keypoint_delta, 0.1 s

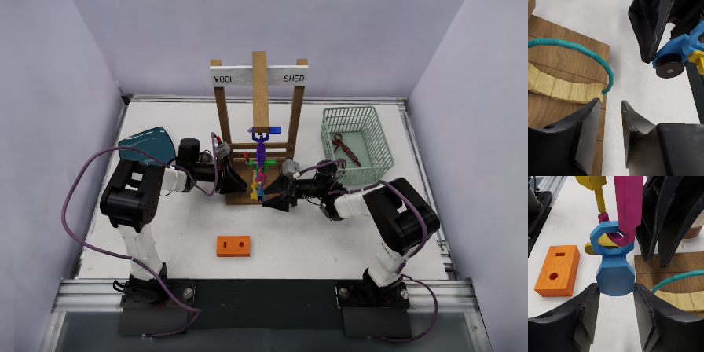R 16 837 424, -100 9 -2, -1 5 100, 34. L -57 868 479, 99 13 -2, 4 -47 -88, 21. Camera 956, 1 86 51, 100 -1 0

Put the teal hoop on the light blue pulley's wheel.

R499500498500501534501497467 L500499499499497496500502503
